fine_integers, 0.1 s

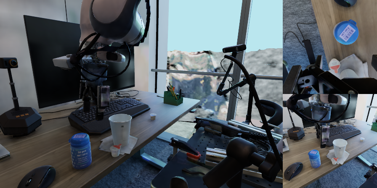R 529 346 158, 2 12 -99, 98 -18 0, 88. Camera 120 610 340, 61 -76 -23, -78 -63 0
52920,34552,15798,-23461,-19615,-1493,8820

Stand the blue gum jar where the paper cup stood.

54377,38257,14391,-24131,-19997,-77,8820
